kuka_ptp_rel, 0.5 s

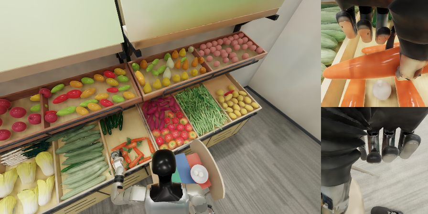R joints 0 -12 -14 47 -4 -1 -5, -48 -278 147, 27 54 -80, -2 83 56, 72, tips -17 -65 142, -16 -158 135, 5 -90 99, 16 -92 90, 31 -99 81. L joints -29 51 7 8 42 25 -24, 291 352 340, 4 -10 -99, 81 58 -3, 40, tips -17 82 138, -17 135 134, -3 95 93, 11 100 86, 25 101 78. Camera -73 7 1411, 63 1 -78, -3 -100 -3

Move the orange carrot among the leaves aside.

L: PTP_REL {A1 -0.35, A2 -0.04, A3 -0.59, A4 -0.11, A5 0.31, A6 0.29, A7 0.21}
L: GRIP(0.0)
